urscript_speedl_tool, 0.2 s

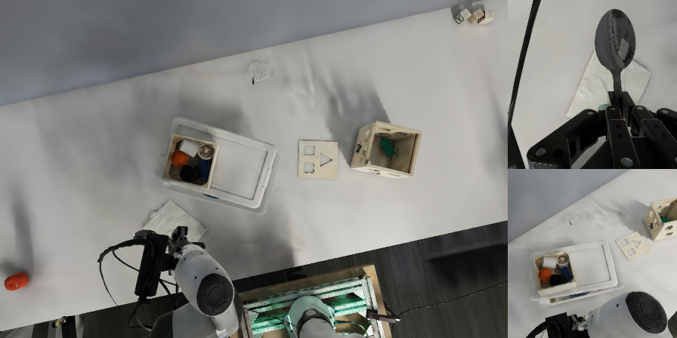R -243 805 -178, -49 87 8, 17 1 98, 10. Camera 963, -1 100 4, 100 1 0

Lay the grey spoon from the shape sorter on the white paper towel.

speedl(in_tool([-0.052, 0.012, 0.134, -0.01, 0.00, -0.01]), a=5)
rq_move(255)
